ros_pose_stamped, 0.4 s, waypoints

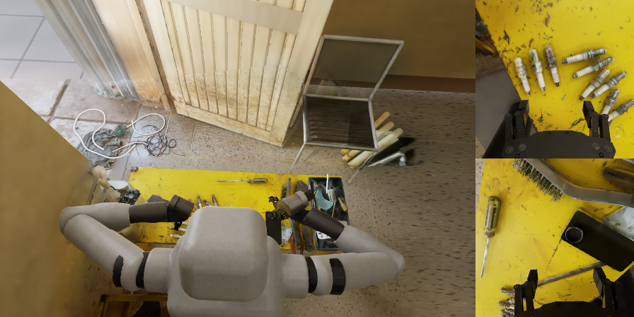R 285 -191 144, 19 11 -98, -85 -47 -22, 71. L 232 215 131, 7 16 -98, 93 -37 1, 71. Camera -38 -11 1284, 44 -1 -90, 3 -100 2
right_pose: {position: {x: 0.2853, y: -0.1913, z: 0.1443}, orientation: {x: -0.857, y: 0.504, z: -0.054, w: 0.094}}
right_gripper: {position: 0.0712}
left_pose: {position: {x: 0.2317, y: 0.2146, z: 0.1308}, orientation: {x: -0.823, y: -0.561, z: -0.075, w: 0.046}}
left_gripper: {position: 0.0714}

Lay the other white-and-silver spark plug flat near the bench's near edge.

finished: true
